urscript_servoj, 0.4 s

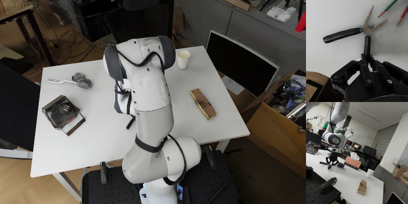R joints 13 32 -2 -145 26 177 124, 421 36 29, 0 0 -100, 65 -76 0, 19. Camera -303 51 1146, 61 -4 -79, -7 -100 0
servoj([0.2291, 0.5514, -0.0425, -2.5324, 0.4575, 3.0848, 2.1678])
rq_move(199)

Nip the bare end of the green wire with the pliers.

servoj([0.2227, 0.5831, -0.0348, -2.5151, 0.4452, 3.1004, 2.1426])
rq_move(255)
